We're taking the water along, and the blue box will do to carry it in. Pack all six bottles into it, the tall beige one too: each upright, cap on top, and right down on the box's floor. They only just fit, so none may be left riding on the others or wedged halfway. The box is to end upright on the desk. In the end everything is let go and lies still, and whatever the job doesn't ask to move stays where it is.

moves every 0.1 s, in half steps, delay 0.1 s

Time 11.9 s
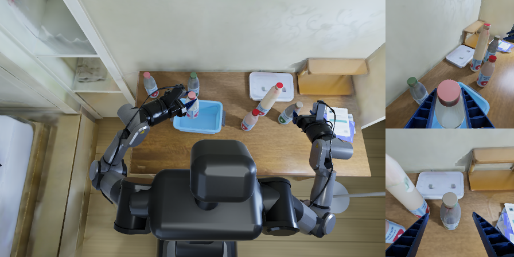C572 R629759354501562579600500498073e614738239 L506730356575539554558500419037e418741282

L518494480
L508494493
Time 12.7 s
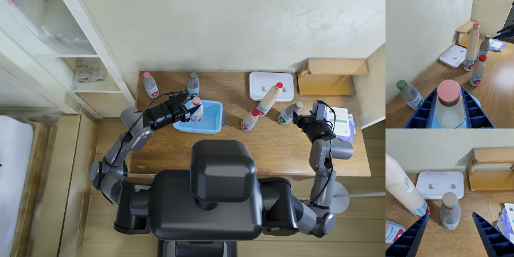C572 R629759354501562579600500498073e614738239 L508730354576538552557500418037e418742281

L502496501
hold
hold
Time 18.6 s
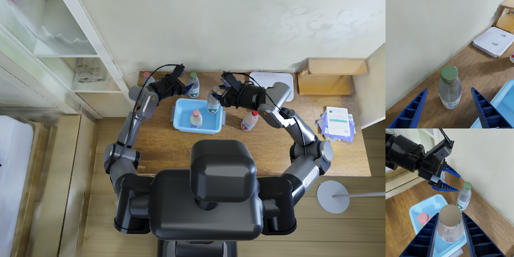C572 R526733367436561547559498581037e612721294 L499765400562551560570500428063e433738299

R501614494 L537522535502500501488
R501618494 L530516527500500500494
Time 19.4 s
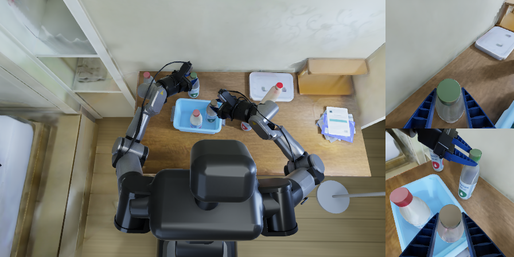C572 R526765366437562547559499581039e610734283 L504768405562551560569500428038e438737303

R497506497500500500509 L499412493503504499490
R501510494 L497376483503506499490
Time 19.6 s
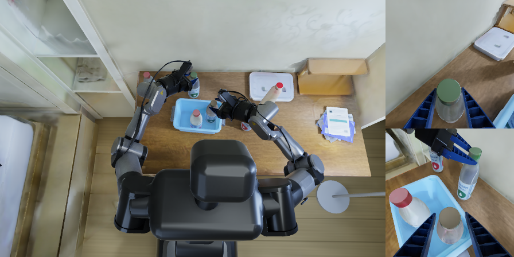C572 R526765366436561548559498581048e610734283 L504765404562552559569499428038e437736303

R510496487 L496360474505508498490
R523484480 L496368465505512498490
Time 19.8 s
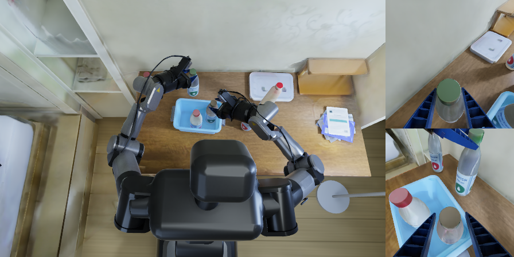C572 R526764366436561547559499581048e610734282 L504753401564552557567499426038e434733304

R548460472 L492392461505510498490
R566446462 L492408459505508498490
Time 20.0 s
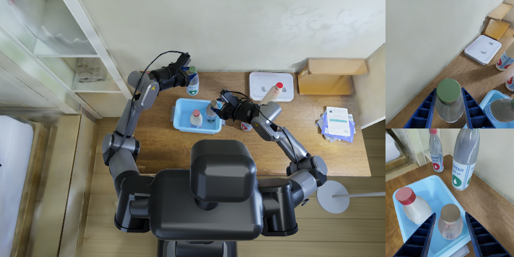C572 R530759363436560547558499581048e615731280 L503739396567551554563499423038e430729305

R590450467499504497512 L490438449503508499490
R603462468497506497511e549464437 L489454447504506500490
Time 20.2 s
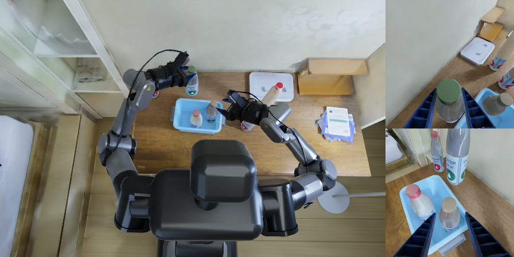C572 R539753359436560547559499581054e620726275 L502732390569551552561499421038e427727305

R614480469496508498512e542472423 L485478423503506499490
R619492467498510499507 L482488401503508499490
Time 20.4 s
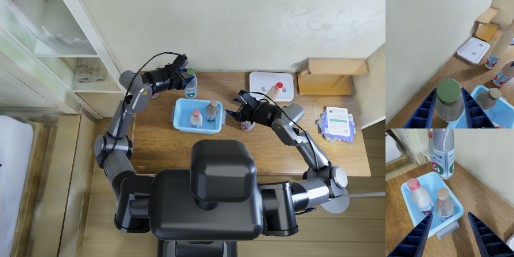C572 R549749356437560548560499580062e625723268 L501730382570551551559500419038e423728301

R619514467496512498507 L481494421503506499490
R614528467496514498505 L487494448503504499490
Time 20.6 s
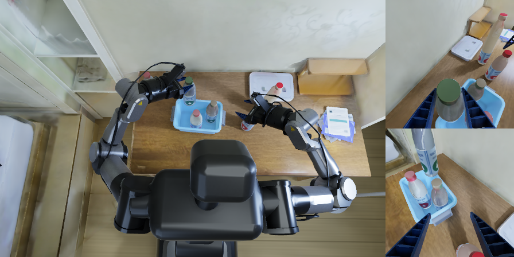C572 R558748354438560550562499578066e627721261 L499731375571551549557500418038e419730297

R609544469496516500500 L493494477e471488482
R602552470496516500500 L498492495e477480494
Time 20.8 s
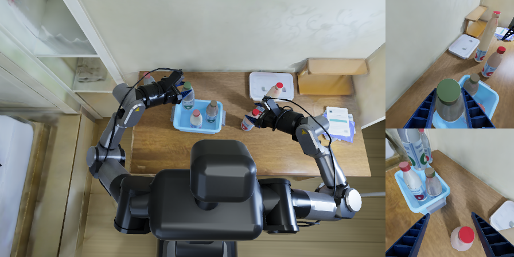C572 R572752350441561554566498575070e628721251 L498731370572551548556500417038e416730294

R575548475495514502500 L499492502
R549538481495510502500 L504490502
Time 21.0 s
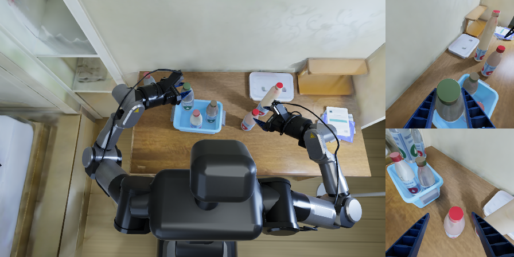C572 R579755349443561556569498572070e627721246 L497731370571551548556500417038e415729294

R523522489496504500500 L504490502
R508512493 L504490502
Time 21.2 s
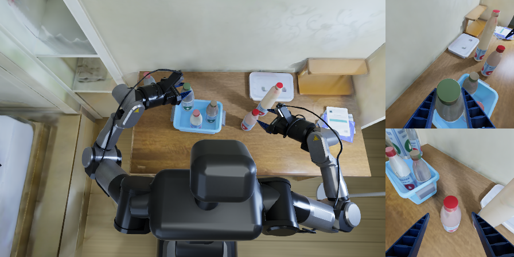C572 R583758347445561557571499570070e627722243 L498731370571551548556500417038e414729294

R501506494 L502492501
R500506496 L501494503
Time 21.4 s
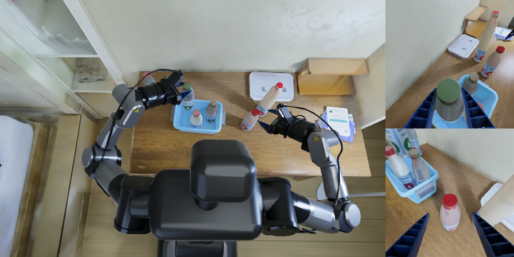C572 R583758347445561557571499570070e627722243 L498730370571551548556500417038e414729294

R500506496 L500496500
R500506496
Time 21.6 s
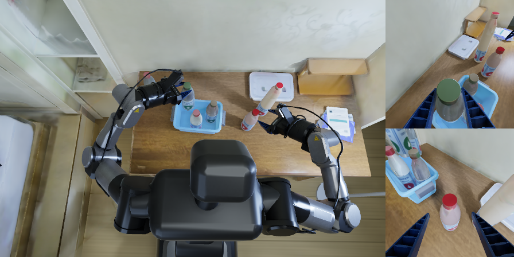C572 R583758347445561557571499570070e627722243 L498730370572550549556500417038e414729294

R500506496
R501504498
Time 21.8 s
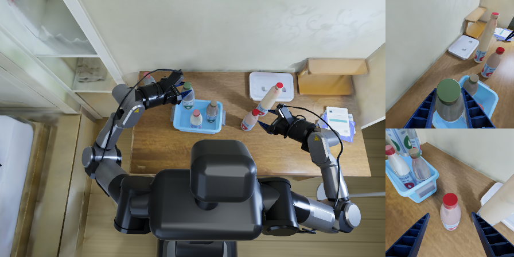C572 R583758347445562556571500570070e627722243 L498730370572550549556500417038e414728294

hold
hold
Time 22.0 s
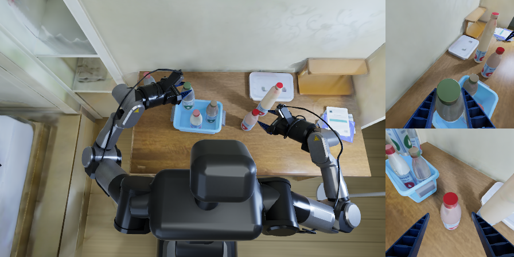C572 R583759347445562556571500570070e627722243 L498730370572550549556500417038e414728294

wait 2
R491510509 L504512500
R481520518 L508526497497500501490
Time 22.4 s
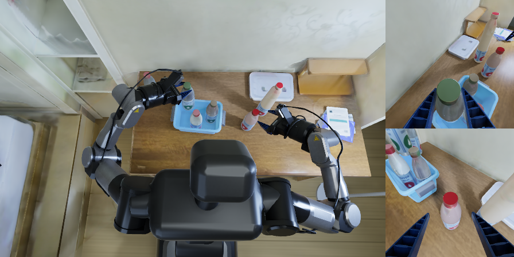C572 R583759347445562556571500570070e627722243 L498730370572550549556500417038e414729294

R471530531502502501487 L506562496
R465536539502502501487 L503588499
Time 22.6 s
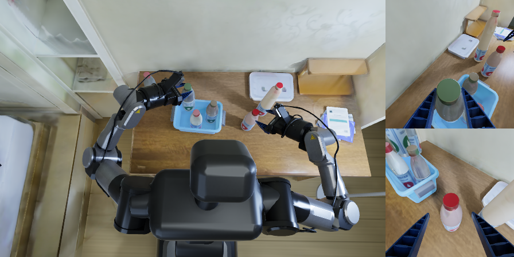C572 R580763350446562556572500569064e626724246 L499735370572550549556501417038e415731291

R465530532502500501488 L499610497
R473522525502498501494 L500614496
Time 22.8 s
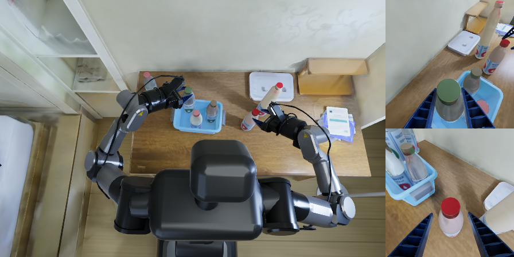C572 R577767353446562557572500569055e625726249 L499746370571550549556501417038e416736287

R487510514502500501460 L501606494
R497500507502500501460 L501596494
